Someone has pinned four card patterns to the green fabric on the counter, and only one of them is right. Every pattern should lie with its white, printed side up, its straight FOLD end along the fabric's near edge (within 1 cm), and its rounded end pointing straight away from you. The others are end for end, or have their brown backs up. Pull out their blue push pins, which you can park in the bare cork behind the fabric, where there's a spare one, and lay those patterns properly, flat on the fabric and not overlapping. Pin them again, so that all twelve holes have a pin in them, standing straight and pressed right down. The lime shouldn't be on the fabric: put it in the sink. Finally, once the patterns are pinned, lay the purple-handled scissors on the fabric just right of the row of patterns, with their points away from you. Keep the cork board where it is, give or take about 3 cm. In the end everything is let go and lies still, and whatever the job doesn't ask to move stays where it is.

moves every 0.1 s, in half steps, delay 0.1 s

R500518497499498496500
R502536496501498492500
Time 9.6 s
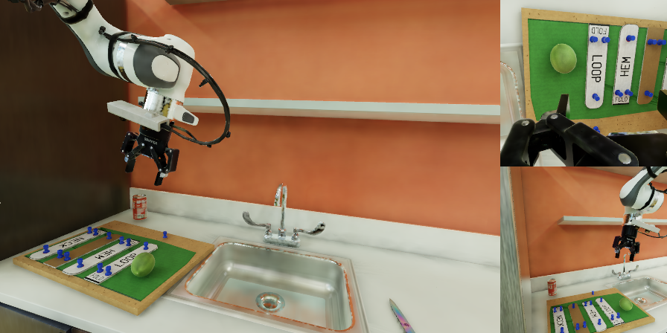C509 R433540402473596499407474527083e421438292

R502566493500496484500
R505588493501494479500
R505588491500492477500
R505592491501492476500
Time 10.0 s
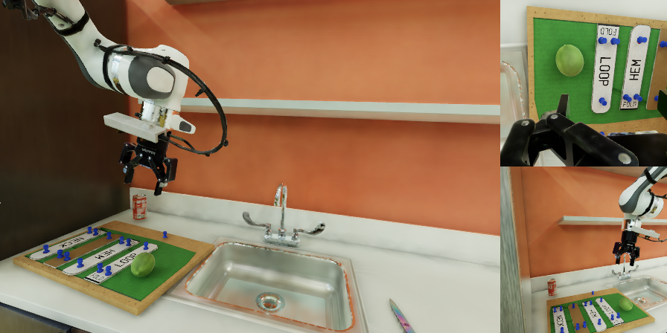C509 R434551400479598498405480524083e421438294

R507592492503494475500
R507592492503494475500
R504596492501494476500
R503594495503496478500
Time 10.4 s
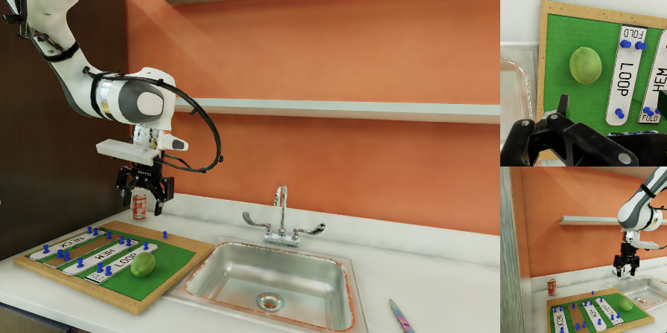C509 R434564399490599498402490520083e421438299

R503584498503496482500
R503574500502498486500
R503562500503498490500
R502552503504500492500
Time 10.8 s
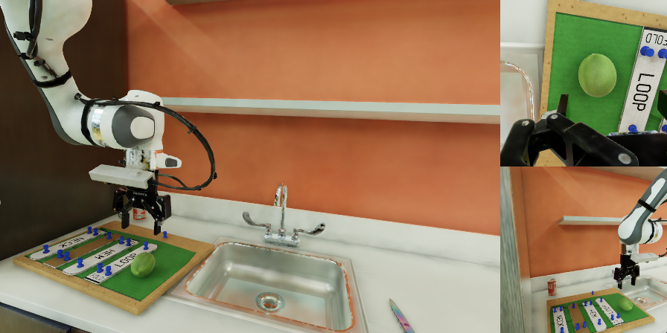C509 R434576397497600498402497518083e421438306

R504542505502500493500
R502528503502500493500
R501522504
R499518506
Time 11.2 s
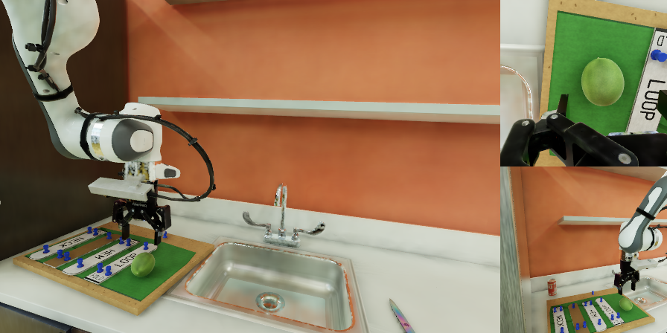C509 R435582397498600498401499517083e422439311

R501520504
R501522504
R501522504
R501522504
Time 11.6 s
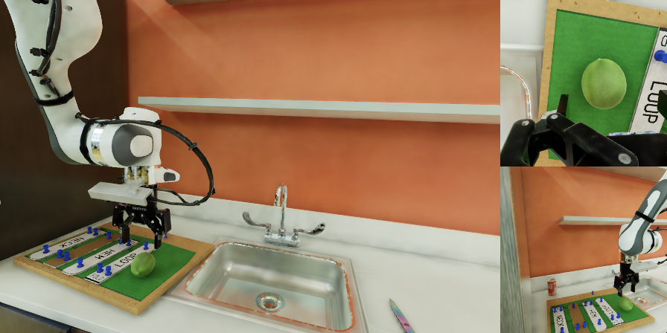C509 R435584397499600499401499517083e422440313

R501516504
R501510504
R501504504
R501500504
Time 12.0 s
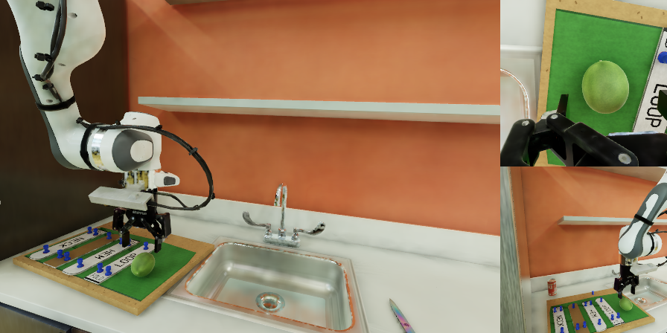C509 R435586397499600499401499517083e423440315

hold
hold
hold
hold
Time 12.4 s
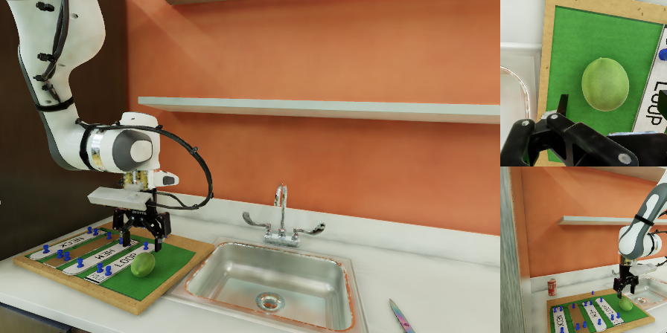C509 R435586398500600500402500517083e423440315

hold
hold
R501514502
R502530503
R502544503
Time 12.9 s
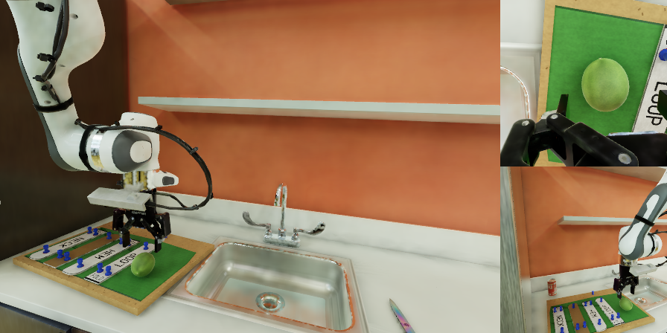C509 R435587398500600500402500517083e423441316

R502556503
R502558503
R502556503
R504540505498500501460
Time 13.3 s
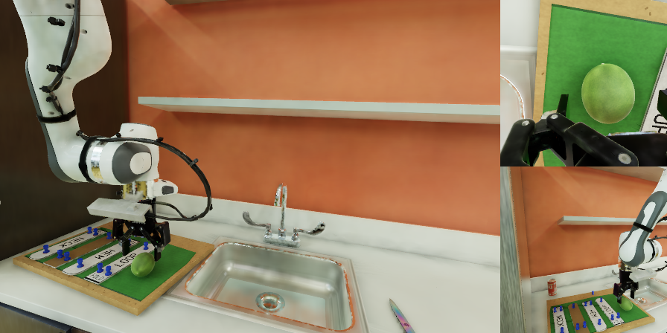C509 R434594398500600500401500517083e424442321

R505524506498500501460
R506510508500500500460
R507502509500500500460
R507500509500500500460
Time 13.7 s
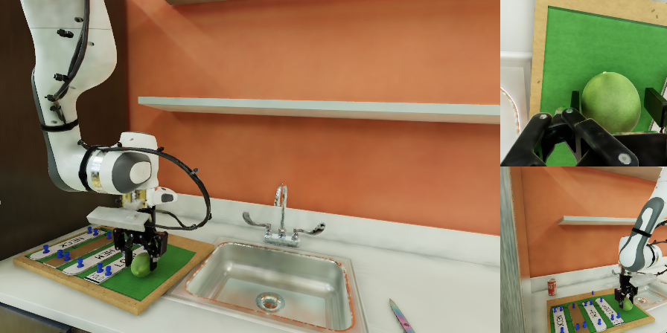C509 R434597397500600500401500517059e425444325

R506500508500500500460
R505502506500500500460
R507502505499500498460
R505502503497500500460
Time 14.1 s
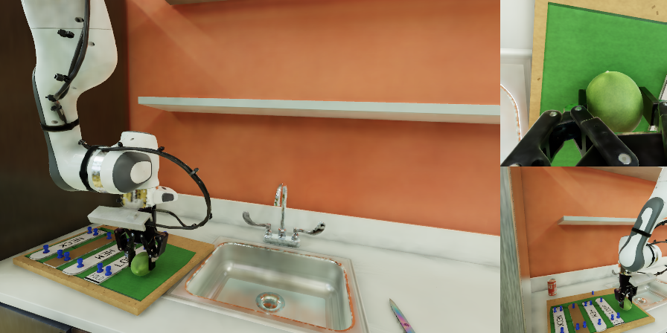C509 R434597398500600500401500517050e425444325

R504502502
hold
hold
R502502496
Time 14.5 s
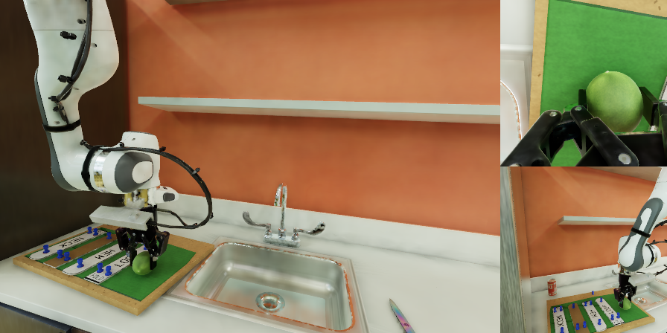C509 R435597399500600500401500517050e425444326

R502482496
R502462496
R530436499500494500490
R555414505502488499490
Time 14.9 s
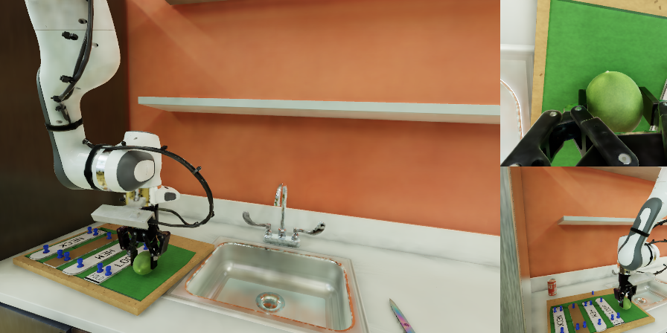C509 R436596399500600498402500518050e425444324

R580422508503482500490
R593440508503478500490
R593464508501476502490
R561480503501480502490
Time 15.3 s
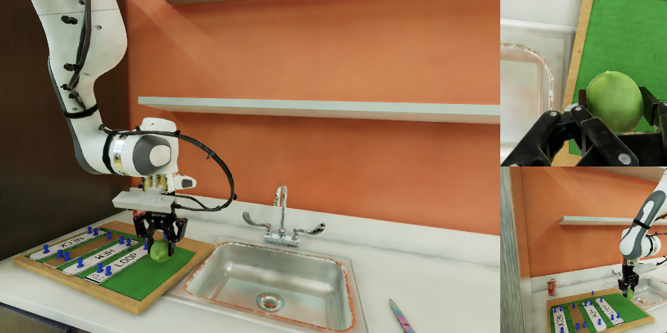C509 R448588401501600499401501511050e426442320

R557488508501480502490
R558494512500478503490
R571494518500476503490
R557496516501482504490
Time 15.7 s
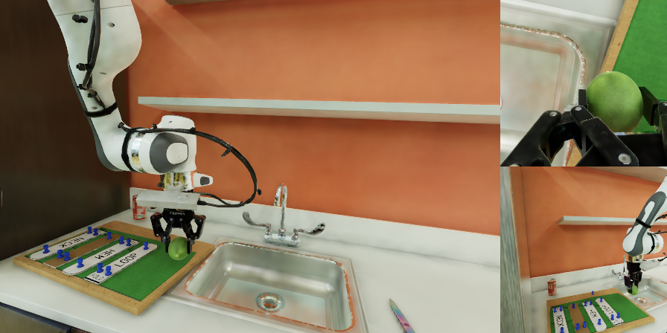C509 R459587402502600499400502502050e429443321

R561496518501482504490
R562496520501480504490
R570494523501478504490
R550494521502482506490
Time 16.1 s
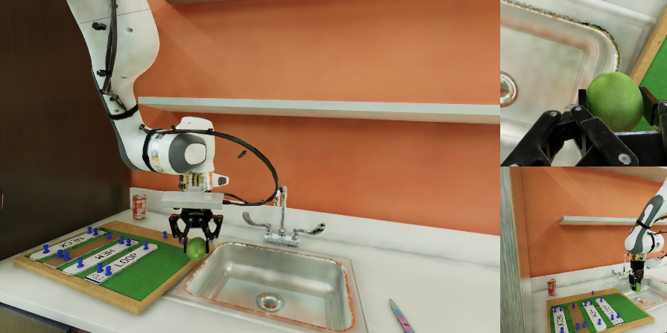C509 R473587403502600498400502492050e433444324

R554494523502482506490
R558496525502480506490
R570494526502478506490
R552494523504484505490
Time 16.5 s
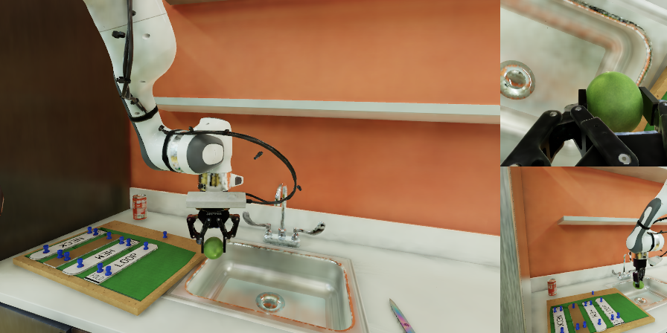C509 R484587405502600498401502484050e437447328

R556500525504484505490
R557508526502482506490
R567512529502478506490
R565534530503480507490
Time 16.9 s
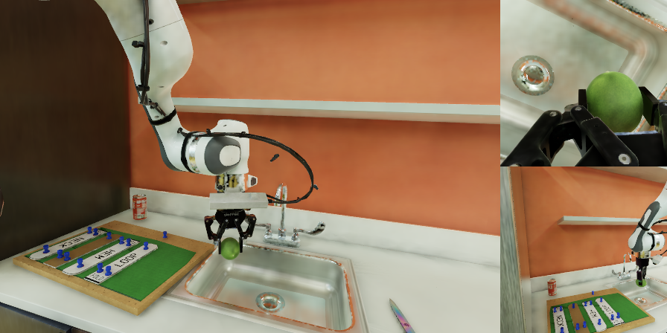C509 R495588406503600498403502476050e442450331

R557554529505482506490
R538558528505486506490
R518572529504490505490
R505582532508492504490
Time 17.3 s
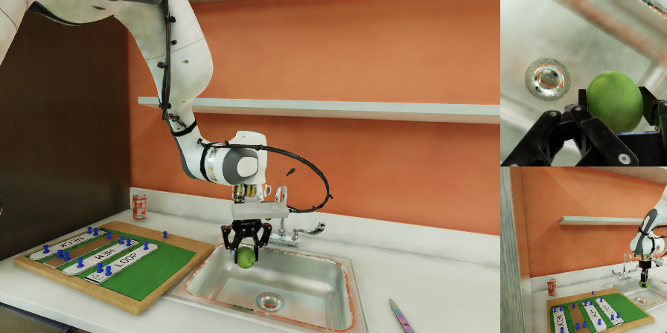C509 R504596406501600496405500470050e447456337

R496574534510494503490
R492580532510496503490
R492582529510498503490
R492572529510498503490
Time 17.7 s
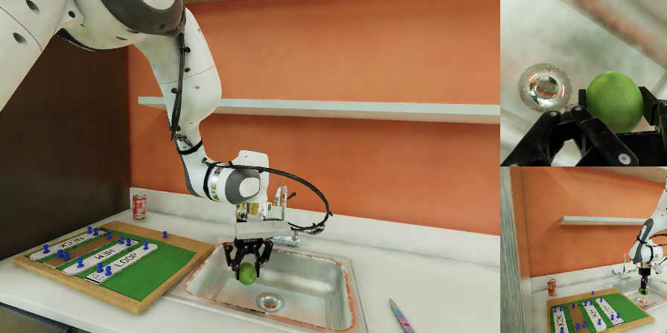C509 R504609406501600495405499469050e452463344

R492572529511498501490
R492566529511498501490
R492558529511498501490
R494538528511498501490
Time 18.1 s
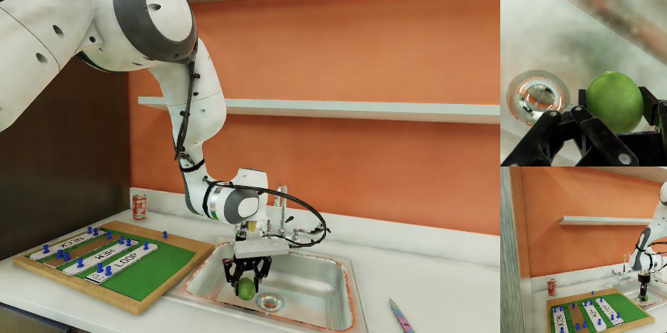C509 R504619406501600495405499468050e455468348

R494528528511498501490
R494522528511498501490
R493512526511498501490
R491512527510498503490
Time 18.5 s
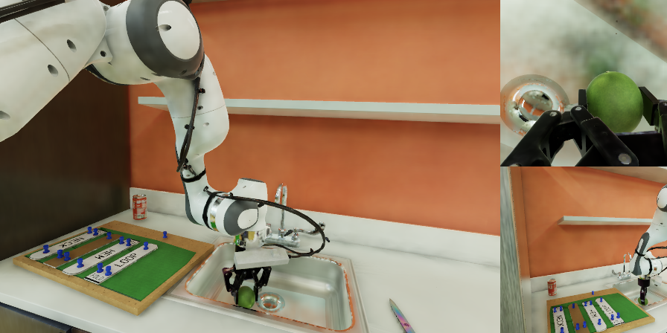C509 R504625407501600495405499468050e457473350

R490512526510500503490
R490512526511500501490
R492512525511500501490
R492512525511498501490
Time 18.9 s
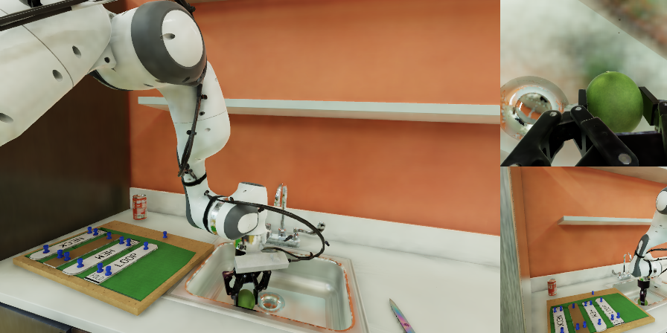C509 R504628407501600495405499468050e458475352

R492512525510498500490
R492508525510498500490
R492502525508500501490
R492500525510500500490
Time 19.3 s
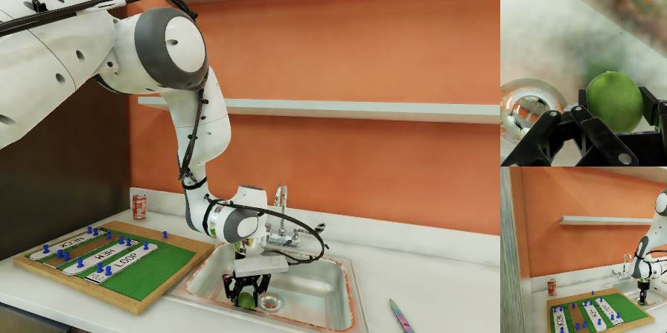C509 R504630407501600495405499468050e458476352

R492500525510500500490
R492500525508500501490
R492500525508500501490
R491502520508498501490
R491502515506498501490
R493502508
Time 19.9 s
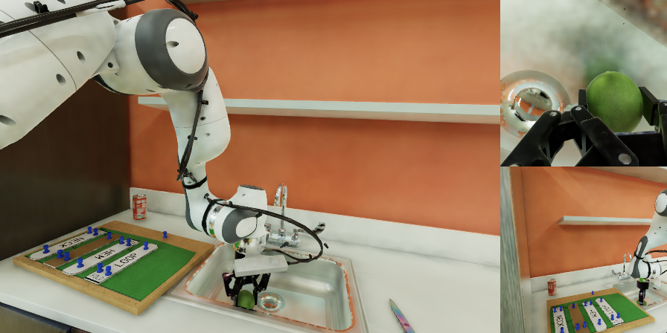C509 R504630410501600499405500468050e458477352

R496502501
hold
hold
hold
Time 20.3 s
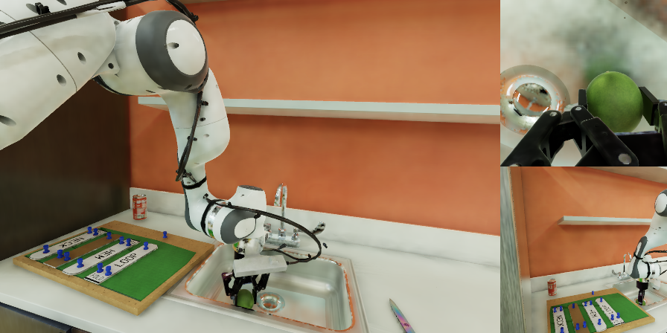C509 R503630410500600500405500468050e458477353

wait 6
R498500497500500500528
R498500497500500500528
R498500497500500500528
R500498497500500500521
